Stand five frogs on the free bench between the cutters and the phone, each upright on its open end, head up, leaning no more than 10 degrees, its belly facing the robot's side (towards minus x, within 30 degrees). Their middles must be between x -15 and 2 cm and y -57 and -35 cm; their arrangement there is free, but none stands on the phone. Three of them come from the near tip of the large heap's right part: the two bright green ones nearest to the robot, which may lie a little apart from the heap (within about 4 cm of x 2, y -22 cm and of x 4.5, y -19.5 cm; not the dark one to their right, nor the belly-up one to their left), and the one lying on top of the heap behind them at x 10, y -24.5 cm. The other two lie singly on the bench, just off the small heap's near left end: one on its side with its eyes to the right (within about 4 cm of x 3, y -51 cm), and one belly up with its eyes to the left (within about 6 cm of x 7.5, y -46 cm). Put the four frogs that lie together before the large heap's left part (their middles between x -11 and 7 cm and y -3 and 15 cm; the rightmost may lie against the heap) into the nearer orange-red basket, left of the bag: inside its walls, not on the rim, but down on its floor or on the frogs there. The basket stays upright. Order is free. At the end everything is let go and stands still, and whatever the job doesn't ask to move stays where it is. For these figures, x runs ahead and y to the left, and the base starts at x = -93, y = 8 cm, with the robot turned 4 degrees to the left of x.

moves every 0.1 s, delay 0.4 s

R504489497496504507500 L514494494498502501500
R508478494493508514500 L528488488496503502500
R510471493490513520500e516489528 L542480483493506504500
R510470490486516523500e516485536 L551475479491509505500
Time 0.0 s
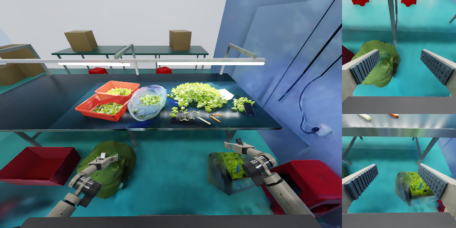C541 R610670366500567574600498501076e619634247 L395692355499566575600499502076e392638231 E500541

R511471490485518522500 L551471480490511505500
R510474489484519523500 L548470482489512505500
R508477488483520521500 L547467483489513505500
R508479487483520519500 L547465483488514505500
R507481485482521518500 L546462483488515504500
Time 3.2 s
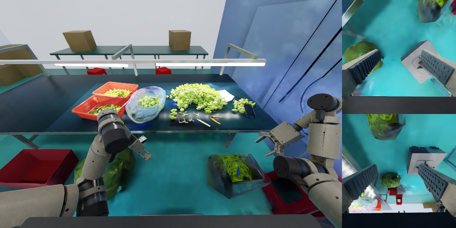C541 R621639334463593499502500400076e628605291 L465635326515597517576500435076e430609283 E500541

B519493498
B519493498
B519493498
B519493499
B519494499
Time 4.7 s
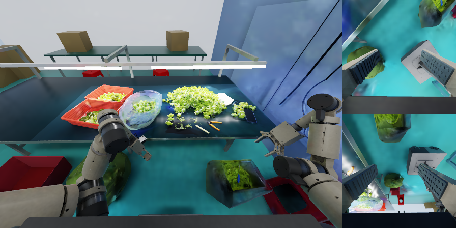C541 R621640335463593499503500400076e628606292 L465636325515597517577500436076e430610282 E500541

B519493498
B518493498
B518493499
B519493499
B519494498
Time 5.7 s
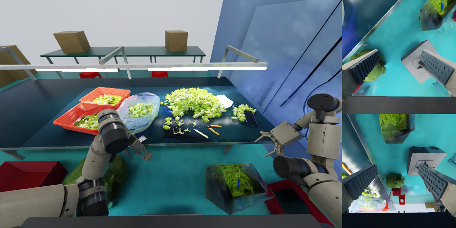C542 R625643336463593499503500400076e632608293 L469638327515597517576500436076e434612284 E500541

B519493498
B519494498
B519494498
B519494499
B519494499
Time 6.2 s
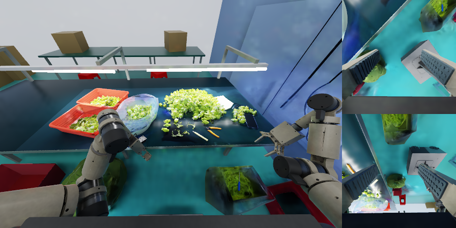C541 R622639338463593499504500400076e630605295 L466635327515597518577500436076e432609283 E500541

B519493499
B519493498
B519493498
B519493498
B519494498
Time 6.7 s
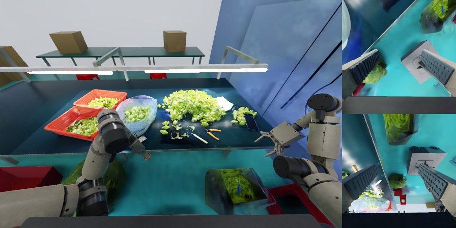C541 R621640335463593499502500400076e628605292 L464636327515597517576500435076e429610284 E500541

B519494499
B519494499
B519494499
B519493498
B519493498
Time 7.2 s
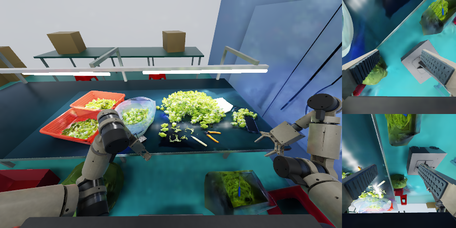C541 R621639332463593499501500400076e627605289 L464635324515597517576500435076e429609282 E500541

B519493498
B519493498
B519494499
B519494499
B519494499
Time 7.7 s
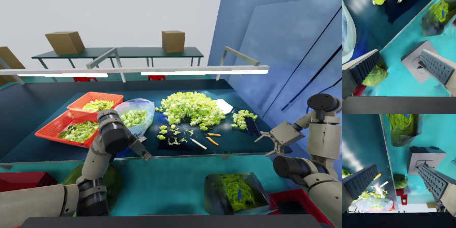C542 R616640335463593499502500400076e623606292 L460636326515597517576500435076e424610283 E500541

B519493498
B519493498
B519493498
B519494498
B519494498
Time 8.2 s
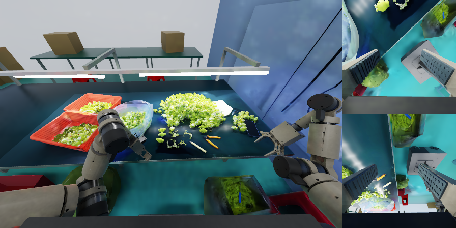C541 R623639331463593500501500400076e629605288 L466635325515597517575500434076e430609282 E500541

B518494499
B518493499
B519493499
B519493498
B519494498
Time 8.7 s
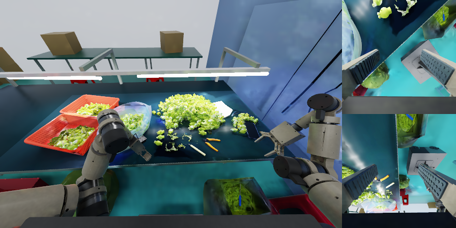C541 R622642335463593499503500400076e629608292 L465638325515597517576500436076e430612282 E500541

B519494498
B519494498
B519493499
B519493499
B519493498
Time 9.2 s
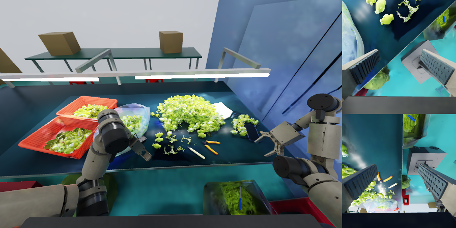C541 R621639334463593499502500400076e628605291 L465635325515597517576500435076e430609282 E500541

B519494498
B519494498
B519494498
B519493499
B519493499
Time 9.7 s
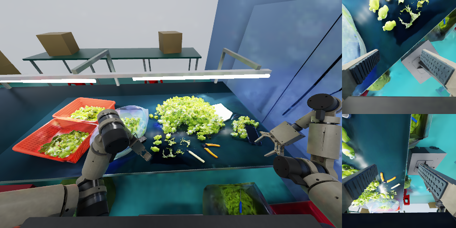C542 R621638334463593499503500400076e628604291 L464634323515597518577500436076e430608280 E500541

B519493499
B519494498
B519494498
B519494498
B519493498
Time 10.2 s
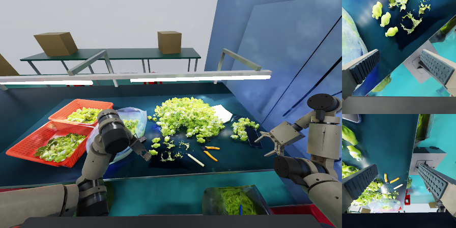C542 R623639334463593499503500400076e630605291 L466635324515597517576500436076e431609281 E500541

B519493498
B519493498
B519494499
B519494499
B519494499
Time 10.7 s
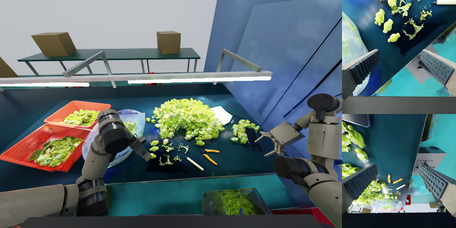C541 R622639332463593499502500400076e629604289 L466634324515597517576500435076e430608281 E500541

B519493498
B519493498
B519493498
B519494499
B519494499
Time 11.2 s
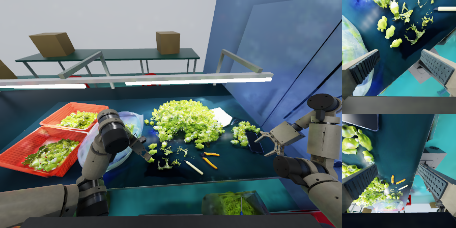C541 R621639332463593499502500400076e627604289 L464634324515597517576500435076e429608281 E500541

B519494499
B519493498
B519493498
B519493498
B519494498
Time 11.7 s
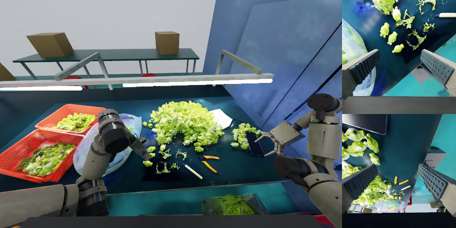C541 R619638333463593499502500400076e625604290 L462634324515597517576500435076e427608282 E500541

B519494498
B519494499
B519493499
B519493498
B519493498
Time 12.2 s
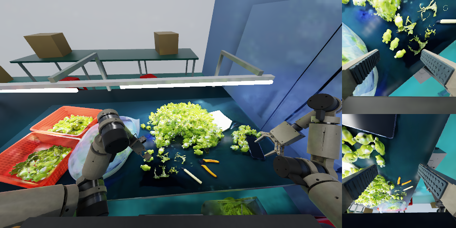C541 R622640334463593499502500400076e629606291 L466636325515597517576500435076e431610283 E500541

B514495499
B509497499
B505498500
hold
hold
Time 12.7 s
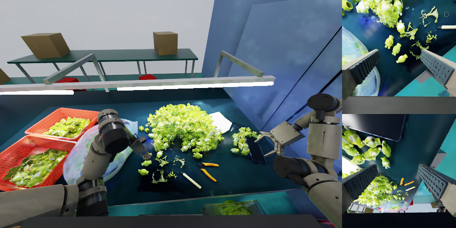C541 R622639332463593499502500400076e629605289 L466635324515597517576500435076e431609281 E500541

hold
hold
L499505502499500501467
L498509505497500502467
L497515510494500505474
L496520513492499507492e485486521
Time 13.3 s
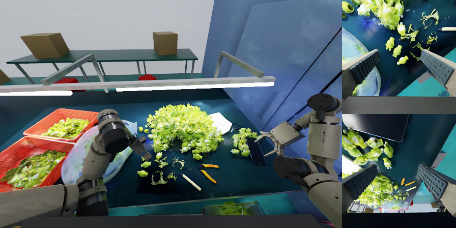C541 R623640332463593499502500400076e630605289 L467636325515597517576500435076e431609283 E500541

L495521513492499508500e483482524
L493520515492498508500
L495519514494498505500
L496519514497500503500
L497517511e485491513
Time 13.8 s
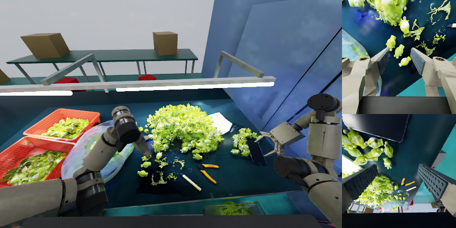C541 R623640332463593499502500400076e630605289 L466643329507599507576499435043e428606287 E500541

L497513509e482493513
L496507506
L499501501
hold
hold
